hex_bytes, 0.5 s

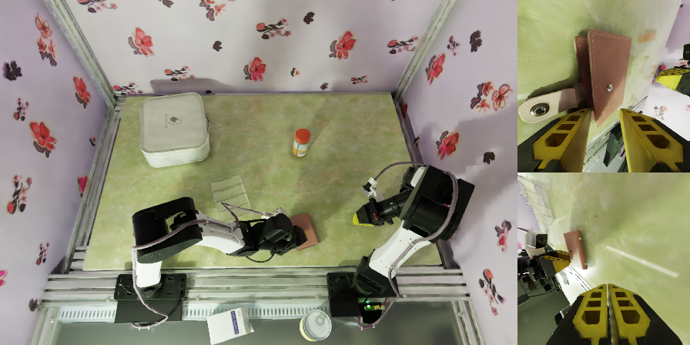R 308 918 355, -70 71 -10, 70 71 9, 0. L 124 943 299, 71 68 19, 66 -73 18, 35. Camera 972, 0 87 50, 100 0 0

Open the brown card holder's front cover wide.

800800800800800800FFF80889C7E37F88008029CE
